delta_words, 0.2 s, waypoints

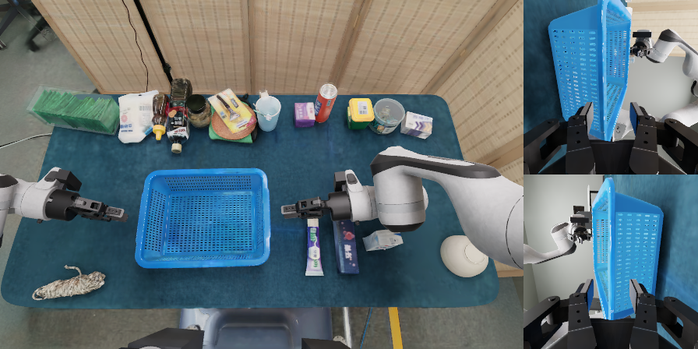R 75 736 192, -98 20 -7, 20 98 1, 42. L -373 721 180, 96 23 -13, 24 -97 1, 42. Camera 850, 0 93 38, 100 0 0

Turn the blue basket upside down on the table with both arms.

R right 0 close 1 L right 2 down 13 away 4 tipaway 2 cw 1 tipright 2 close 1
